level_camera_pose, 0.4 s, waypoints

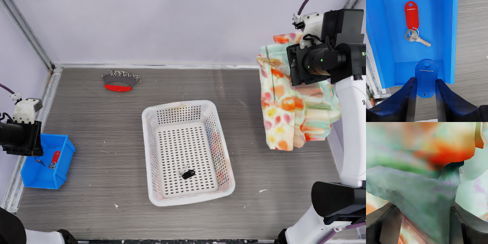R 332 513 443, 7 73 68, 96 -24 15, 44. L -433 689 289, 8 93 35, 99 -4 -12, 22. Camera 841, 1 87 49, 100 -1 0
R583628361507573568596476515044 L392672322508593535599496488022

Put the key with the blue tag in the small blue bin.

R583628361507573568596476515000 L389693324504591541600499492015
